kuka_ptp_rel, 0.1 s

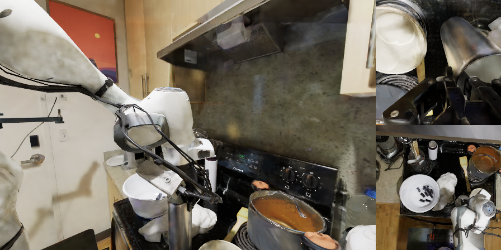R joints 0 -23 -24 -156 0 145 -32, 403 -143 205, 21 4 -98, -13 99 2, 6. Camera 134 -459 502, 64 76 -13, 76 -65 -1

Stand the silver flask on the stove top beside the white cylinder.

PTP_REL {A1 0.93, A2 2.43, A3 0.04, A4 2.76, A5 0.96, A6 -0.34, A7 -0.05}
GRIP(0.1)
